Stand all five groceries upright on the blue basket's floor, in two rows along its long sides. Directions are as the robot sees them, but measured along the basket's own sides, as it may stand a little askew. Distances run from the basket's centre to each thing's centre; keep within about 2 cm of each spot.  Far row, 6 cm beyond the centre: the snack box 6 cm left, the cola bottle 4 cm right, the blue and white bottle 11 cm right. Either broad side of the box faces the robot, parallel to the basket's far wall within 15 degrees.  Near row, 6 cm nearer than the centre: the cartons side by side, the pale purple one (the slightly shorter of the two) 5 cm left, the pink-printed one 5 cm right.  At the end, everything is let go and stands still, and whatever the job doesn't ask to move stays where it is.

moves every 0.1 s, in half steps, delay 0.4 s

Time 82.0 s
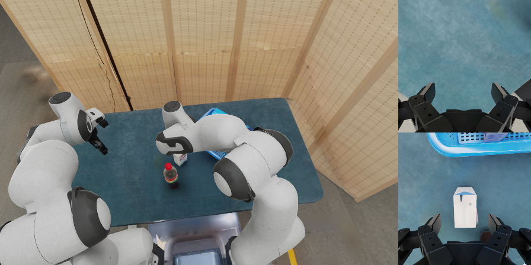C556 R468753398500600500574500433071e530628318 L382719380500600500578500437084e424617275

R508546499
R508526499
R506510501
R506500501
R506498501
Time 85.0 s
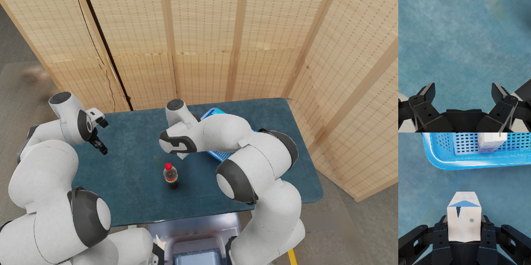C556 R475747400502600502574500432038e533626314 L382719380500600500578500437084e424617275

R584482504496492504490
R588490506496492504490
R592494509495492506490
R591494511495494506490
R589492512497494506490
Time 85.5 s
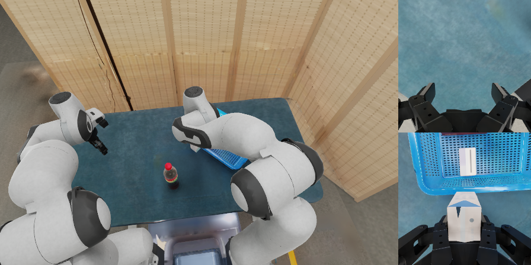C556 R493734402502600502574500433038e541621304 L382719380500600500578500437084e424617275

R587498512499494506490
R585506514499492506490
R581512515499492506490
R571532516501494506490
R560548517501494506490
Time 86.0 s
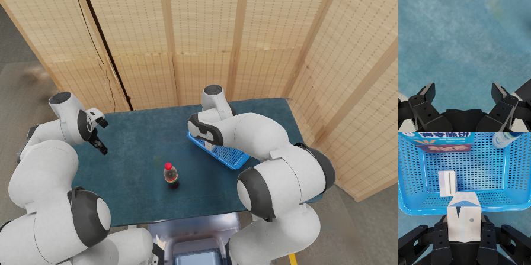C556 R512735404503600500575498434038e545620302 L382719380500600500578500437084e424617275

R554564518501494506490
R536568518501494506490
R522570521500494504490
R506560521500496504490
R498550520502496504490
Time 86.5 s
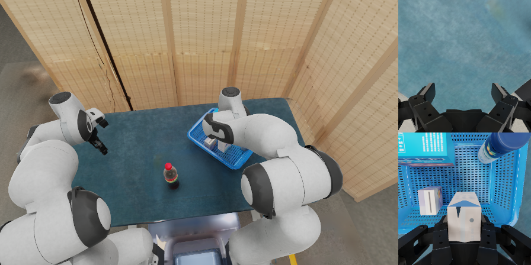C556 R528740404502600500576498435038e547620303 L382719380500600500578500437084e424617275

R490548515502496504490
R487546511502496504490
R483544506502496504490
R481538506502496504490
R481532508502496504490
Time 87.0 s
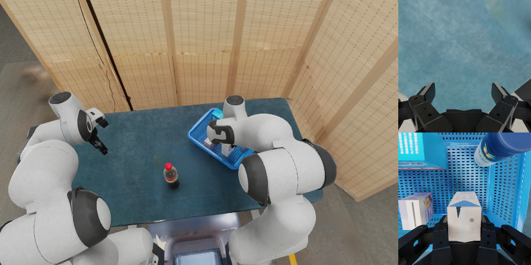C556 R533752404502600499577498436038e546622309 L382719380500600500578500437084e424617275

R481526510
R483522510
R483518512
R484518512
R486520515
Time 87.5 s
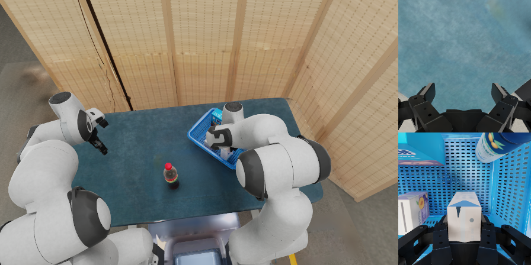C556 R532759403502600500578498437038e545623313 L382719380500600500578500437084e424617275

R486518515
R486514517
R486510517
R488506517
R488504517
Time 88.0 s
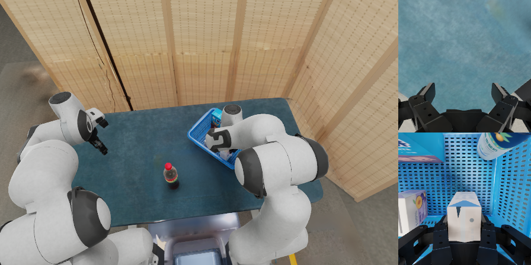C556 R531763402502600500578498437038e545624314 L382719380500600500578500437084e424617275

R488504517
R488504515
R492502515
R498502514
R503500510
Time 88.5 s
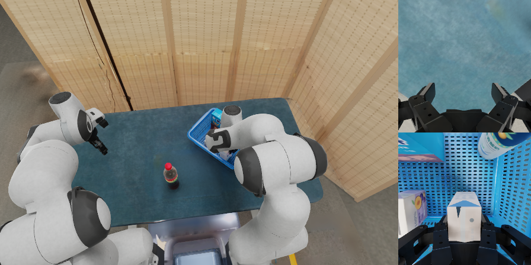C556 R530763402502600500578499437038e545624315 L382719380500600500578500437084e424617275

R503500506
R504500500
hold
R500498496
R500498496
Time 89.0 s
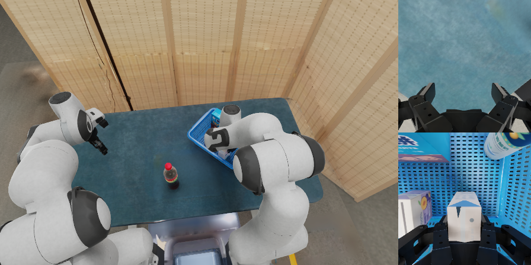C556 R529764404501600501578500437038e544625317 L382719380500600500578500437084e424617275

R500498496
R500498496
R500498496
R500498496
R500498496
R500498496
R500498496
R500498496
R500498496
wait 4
R500498498500500500534
R500500498500500500534
R500500498500500500534
R500502498500500500525
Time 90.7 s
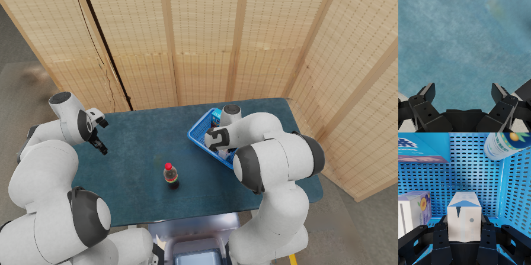C556 R529764404501600500578500438038e544625317 L382719380500600500578500437084e424617275

R500492496498500500516
R500484496498500500506
R500456498
R500432500
R487404492
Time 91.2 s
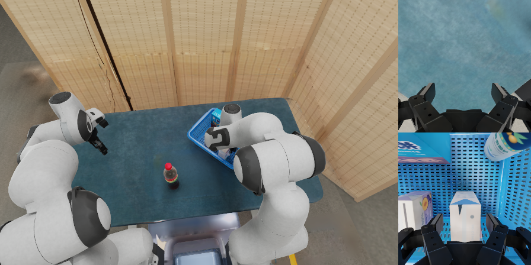C556 R529763404500600501578500438068e545624316 L382719380500600500578500437084e424617275

R471384487
R451398474502502500487
R434422464502504500487
R425448455500504500491
R419466448
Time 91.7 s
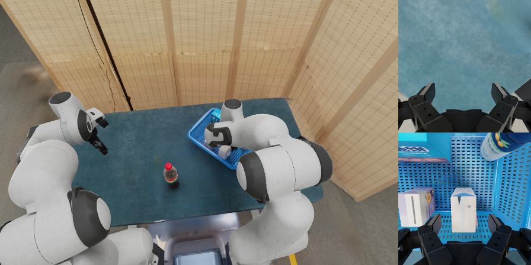C556 R529753403500600499579499438071e546622309 L382719380500600500578500437084e424617275

R420474446
R421474449
R423470449500506500500
R423468449500506500500
R423466449500506500500
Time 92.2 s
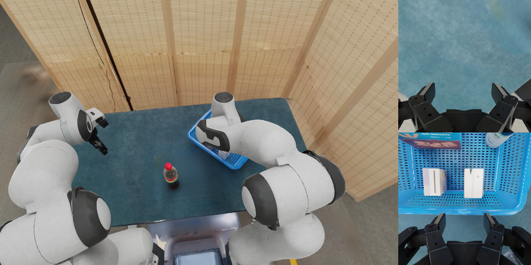C556 R516738397500600500579500439058e547619296 L382719380500600500578500437084e424617275

R423466449500506500500
R423466449500506500500
R423466451500506500500
R423466453500506500500
R421464455
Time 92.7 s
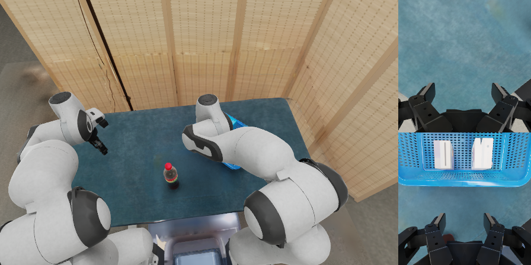C556 R502732387500600500579499438058e546618289 L382719380500600500578500437084e424617275

R418464458
R416462460
R416462460500506502500
R414462460500506502500
R414462460500506502500
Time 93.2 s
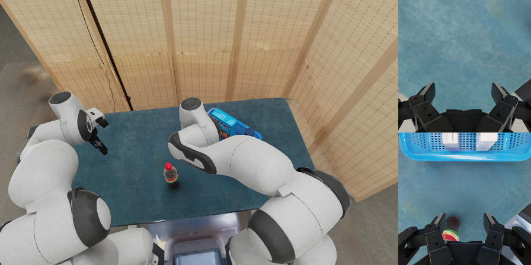C556 R486724376501600500578499438058e546618283 L382719380500600500578500437084e424617275

R420464463
R427468467
R438474475498506500500
R455484485496506500500
R461496489496506500500
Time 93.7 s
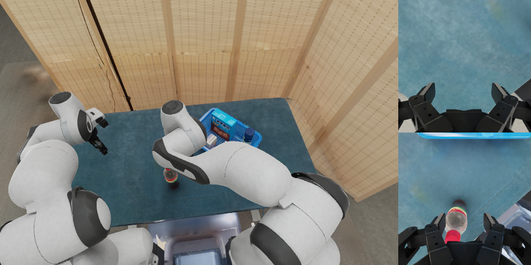C556 R473718368500600501578500437058e546618280 L382719380500600500578500437084e424617275

R463504492496506502500
R463510492
R462512494
R466512498
R471516503
